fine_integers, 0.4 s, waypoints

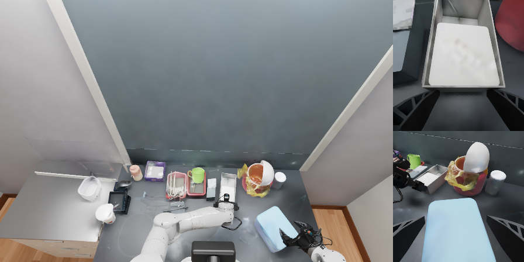R 265 -411 229, 76 31 -57, 39 -92 1, 89. L 449 -135 43, 53 -15 -83, -11 -99 11, 80. Camera -61 47 1329, 65 2 -76, 3 -100 1
26462,-41123,22876,-25885,-5300,-13476,8907,44923,-13462,4262,28827,-1099,8431,7979

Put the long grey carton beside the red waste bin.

26462,-41122,22876,-25884,-5301,-13476,8906,47682,-14137,4460,28948,-497,8755,7968
